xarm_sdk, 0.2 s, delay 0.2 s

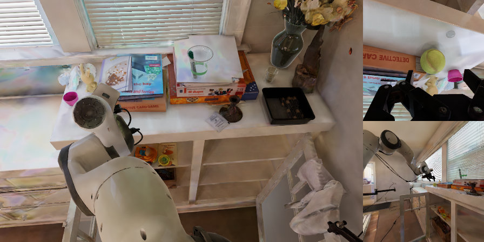R 813 97 480, 64 5 -77, -7 100 0, 89. Camera 229 1 1135, 56 -21 -80, -33 -94 1
arm.set_servo_cartesian([812.7, 97.1, 479.7, 179.7, 39.9, -176.3])
arm.set_gripper_position(850)

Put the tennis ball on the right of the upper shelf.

arm.set_servo_cartesian([851.1, 97.9, 441.2, 179.8, 39.9, -176.2])
